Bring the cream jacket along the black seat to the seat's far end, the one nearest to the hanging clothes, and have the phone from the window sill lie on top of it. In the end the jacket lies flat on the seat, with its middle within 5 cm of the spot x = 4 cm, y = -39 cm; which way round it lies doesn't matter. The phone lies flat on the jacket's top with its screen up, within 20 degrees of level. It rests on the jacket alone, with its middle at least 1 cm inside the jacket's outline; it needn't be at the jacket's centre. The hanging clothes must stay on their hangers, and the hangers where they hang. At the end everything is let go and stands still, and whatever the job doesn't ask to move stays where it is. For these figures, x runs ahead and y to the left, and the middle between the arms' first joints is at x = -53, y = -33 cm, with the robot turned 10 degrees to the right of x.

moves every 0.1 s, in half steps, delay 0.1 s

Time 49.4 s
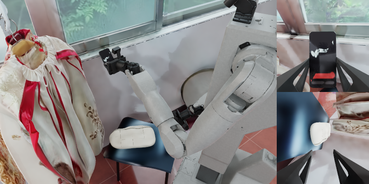C540 R552786500415551486450414490060e690702524 L457678523433525570572503569072e550709403

L524548471491504491490
L519554471489504491490
L524564471486504487490
L527564468484504486490
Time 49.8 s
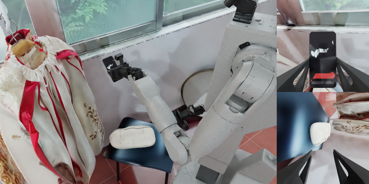C540 R552786500415551486450414490060e690702524 L462688517436535569574503567072e552711396

L519550476489504491490e494496460
L518554479491504491490e491494457
L512560473487502494490
L518572473486502492490
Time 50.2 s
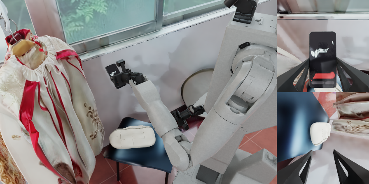C540 R552786500415551486450414490060e690702524 L466698513441543568576504565072e552711389

L515556480491502491490
L519560482491502491490e497496468
L522572481489504491490e495494463
L519578476486504492490
